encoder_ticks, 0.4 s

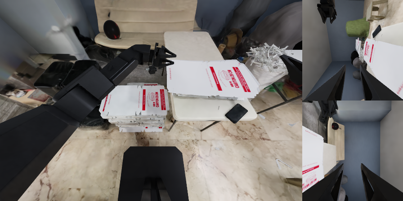R joints 37 60 -43 -132 16 17 -4, 446 -337 504, 91 42 0, 0 -1 100, 43. L joints 49 -13 -50 67 -50 -8 60, 612 -77 350, -12 -99 -6, 0 6 -100, 35. Torso joints 20. Base. Camera 217 26 645, 50 0 -87, 0 -100 1
2467,2736,1556,543,2225,2243,2004,43,2605,1900,1482,2811,1474,1962,2733,35,20,0,0,2048

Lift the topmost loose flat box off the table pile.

2467,2736,1556,543,2225,2243,2004,43,2605,1900,1482,2811,1475,1962,2733,36,20,18,9,2049
